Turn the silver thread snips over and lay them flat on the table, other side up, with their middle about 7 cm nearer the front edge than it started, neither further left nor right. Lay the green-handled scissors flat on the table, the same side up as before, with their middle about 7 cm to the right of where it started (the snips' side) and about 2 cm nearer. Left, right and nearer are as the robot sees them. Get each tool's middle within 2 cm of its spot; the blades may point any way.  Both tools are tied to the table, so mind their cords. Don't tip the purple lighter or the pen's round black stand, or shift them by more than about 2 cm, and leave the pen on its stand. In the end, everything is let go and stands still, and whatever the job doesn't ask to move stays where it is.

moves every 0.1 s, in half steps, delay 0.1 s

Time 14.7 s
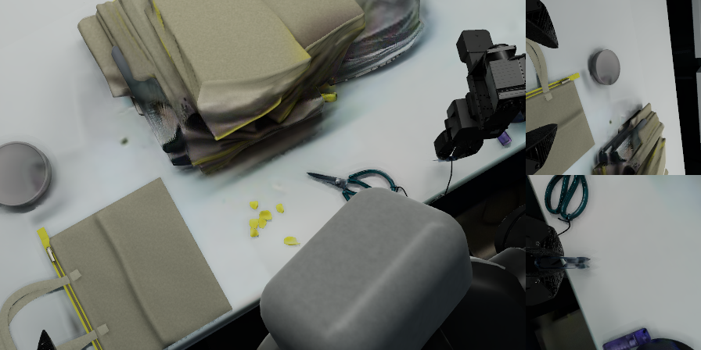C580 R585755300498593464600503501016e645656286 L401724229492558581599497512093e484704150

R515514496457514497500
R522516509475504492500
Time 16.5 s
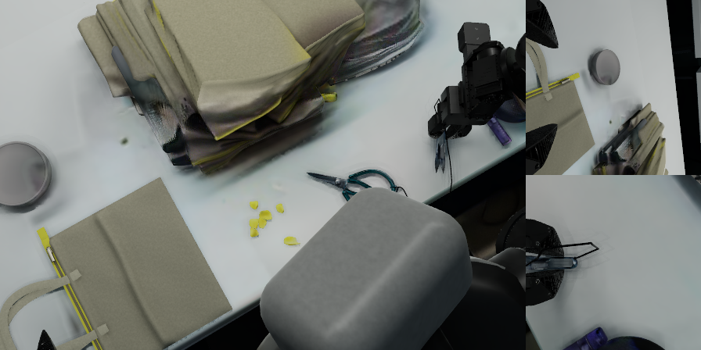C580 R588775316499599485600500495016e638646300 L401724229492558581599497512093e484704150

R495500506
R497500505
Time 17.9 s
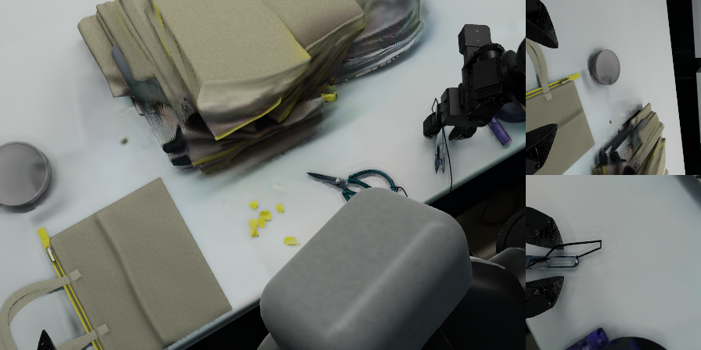C580 R588775317499599486600500495040e639646299 L401724229492558581599497512093e484704150

R496498503
hold
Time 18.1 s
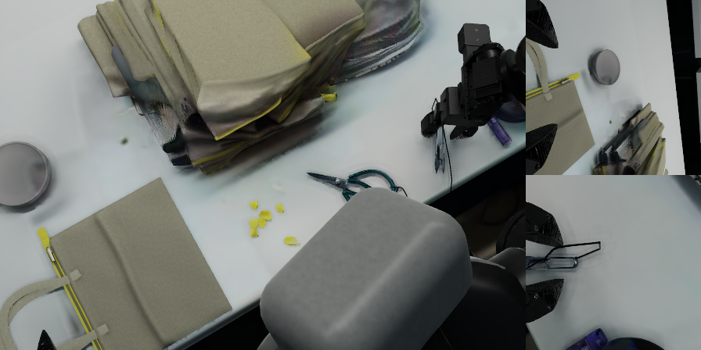C580 R588774317499599486600500495042e638646299 L401724229492558581599497512093e484704150

hold
hold
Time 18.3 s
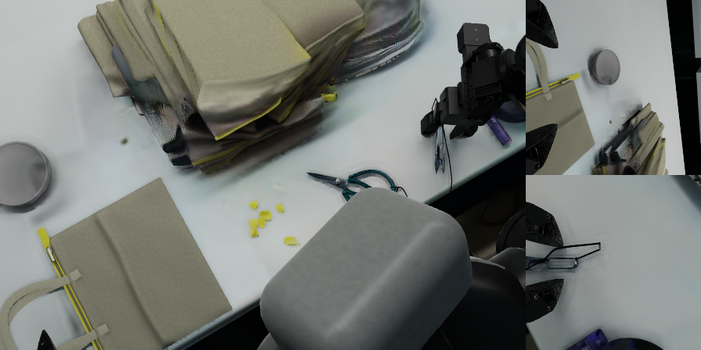C580 R588774317499599486600500495042e638646299 L401724229492558581599497512093e484704150

R500496500
R500494500
R499470502
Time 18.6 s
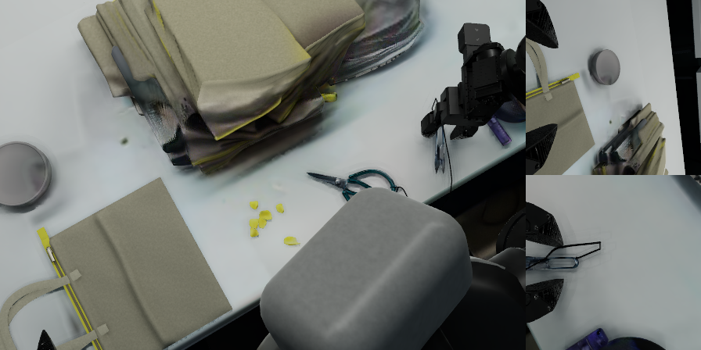C580 R589773316500599485600499495042e641648296 L401724229492558581599497512093e484704150

R497448501
R488428507
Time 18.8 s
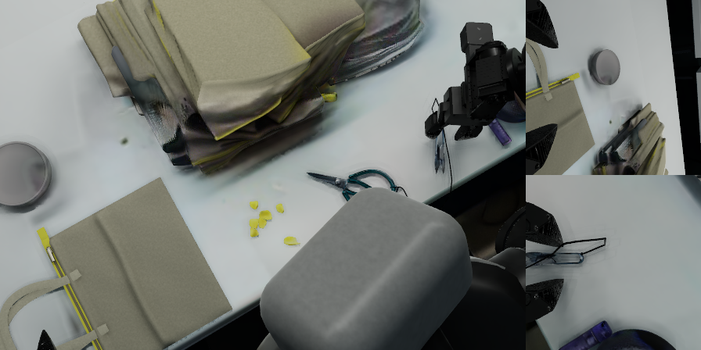C580 R589769315501599484600498495042e644652290 L401724229492558581599497512093e484704150

R488416512504500504500
R490436511
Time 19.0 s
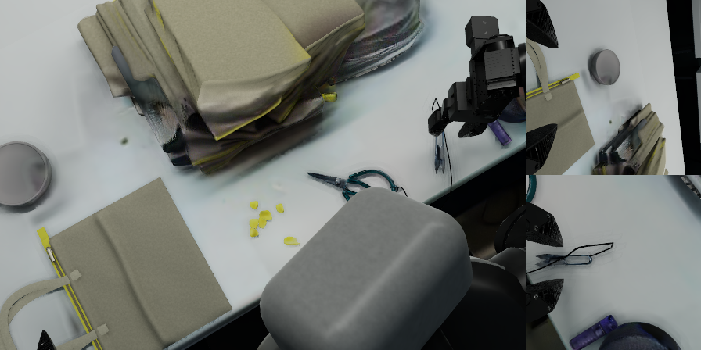C580 R589761316500599486600499495042e647657283 L401724229492558581599497512093e484704150

R495458506
R500480500
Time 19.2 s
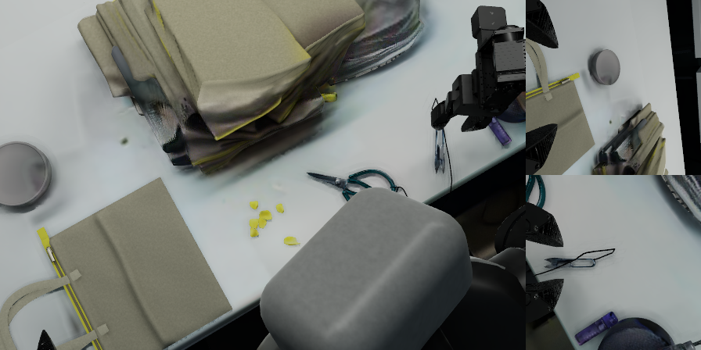C580 R588756317499599486600500495042e648659280 L401724229492558581599497512093e484704150

R498494499
hold
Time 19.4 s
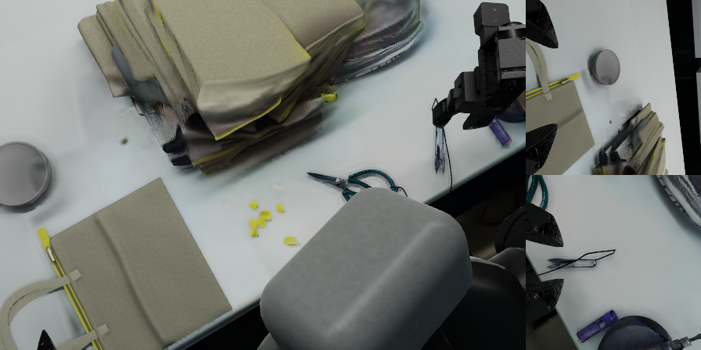C580 R588756317499599487600501494042e648659279 L401724229492558581599497512093e484704150

hold
hold
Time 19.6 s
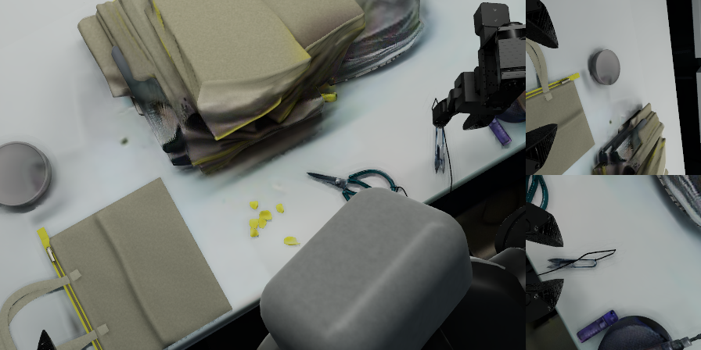C580 R588756317499599487600501495042e648659279 L401724229492558581599497512093e484704150

hold
hold
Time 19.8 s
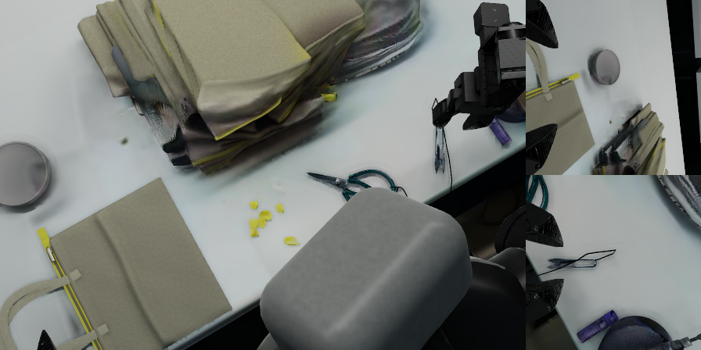C580 R588756317499599487600501495042e648659279 L401724229492558581599497512093e484704150

hold
hold
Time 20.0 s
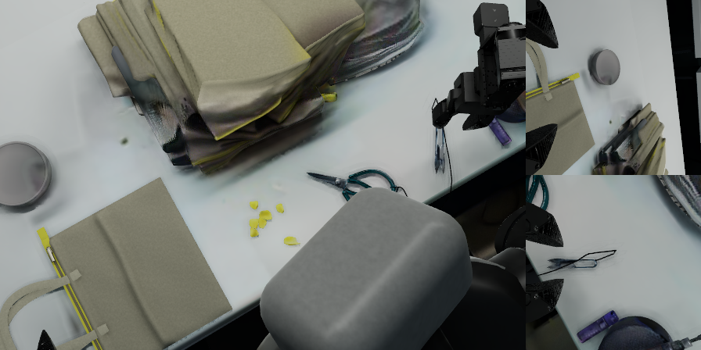C580 R588756317499599486600501495042e648659280 L401724229492558581599497512093e484704150

hold
hold
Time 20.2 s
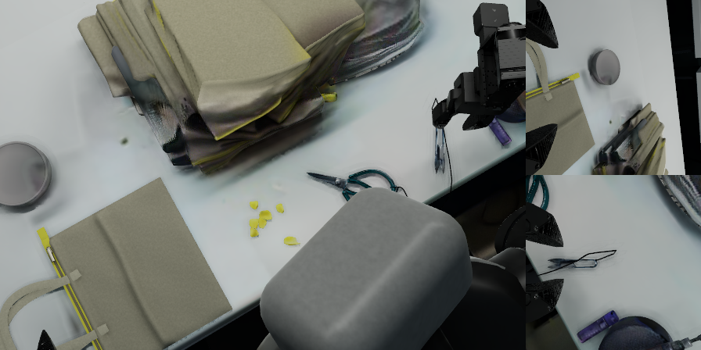C580 R588756317499599486600501495042e648659280 L401724229492558581599497512093e484704150

hold
hold
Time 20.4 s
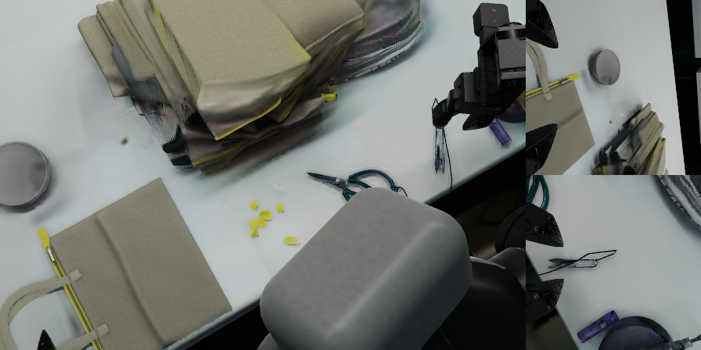C580 R588756317499599486600501495042e648659280 L401724229492558581599497512093e484704150

hold
hold
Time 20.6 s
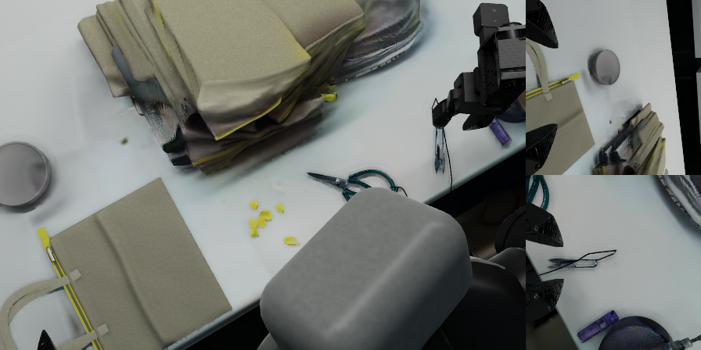C580 R588756317499599486600501495042e648659280 L401724229492558581599497512093e484704150

done
